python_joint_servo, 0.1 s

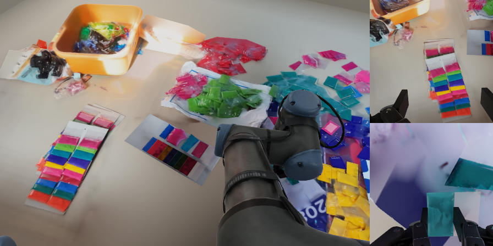R joints -73 -126 -91 -53 90 46, 671 -245 18, 0 -1 -100, -50 -87 1, 33. L joints -45 -53 -110 -83 71 41, 373 373 437, 50 3 -87, 0 -100 -4, 88. Camera 196 -186 770, 55 27 -79, 44 -90 0
right.servo_j([-1.280, -2.203, -1.588, -0.925, 1.571, 0.801])
right.gripper.move(0.033)
left.servo_j([-0.784, -0.917, -1.928, -1.457, 1.232, 0.718])
left.gripper.move(0.088)

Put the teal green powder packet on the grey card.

right.servo_j([-1.266, -2.144, -1.556, -1.015, 1.571, 0.716])
right.gripper.move(0.000)
